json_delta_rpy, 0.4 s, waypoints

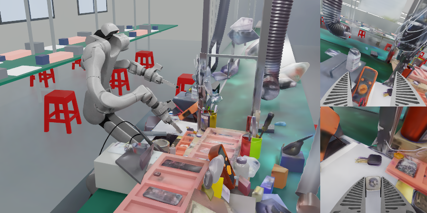R 448 56 19, 53 37 -76, 57 -82 0, 41. L 358 275 242, 94 3 -35, 15 -94 31, 119. Camera 964 -1731 859, -32 88 -34, 94 34 0

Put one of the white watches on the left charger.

{"right": {"position": {"x": -2.9, "y": -16.1, "z": 32.5}, "rotation": {"roll": -0.2, "pitch": 0.0, "yaw": 0.8}, "grip": 0.28}}
